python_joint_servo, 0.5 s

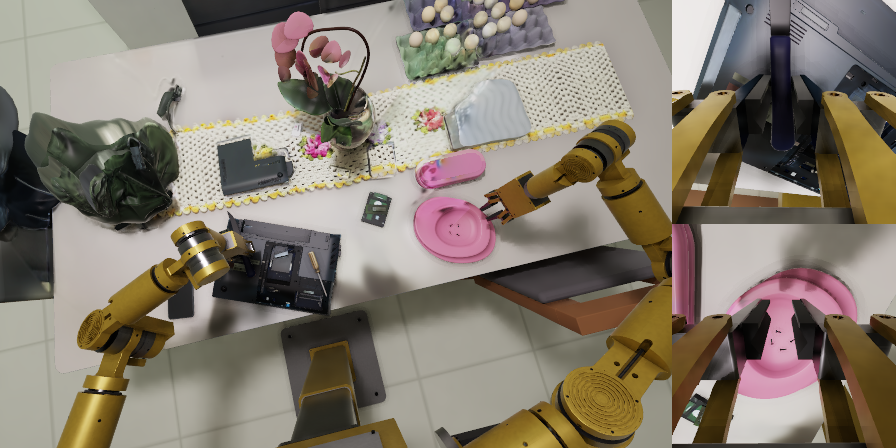R joints -38 12 51 -94 82 105 102, 413 -565 105, 0 0 -100, -97 -26 0, 19. L joints 16 93 -25 -59 -62 104 -78, 455 143 58, 0 0 -100, 14 -99 0, 18. Camera 300 -98 1052, 18 -4 -98, -22 -98 0
right.servo_j([-0.661, 0.204, 0.897, -1.640, 1.438, 1.838, 1.776])
right.gripper.move(0.019)
left.servo_j([0.276, 1.618, -0.436, -1.021, -1.088, 1.809, -1.362])
left.gripper.move(0.018)

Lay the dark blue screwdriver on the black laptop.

right.servo_j([-0.662, 0.211, 0.896, -1.646, 1.434, 1.838, 1.788])
right.gripper.move(0.021)
left.servo_j([0.277, 1.628, -0.428, -1.017, -1.084, 1.802, -1.369])
left.gripper.move(0.000)
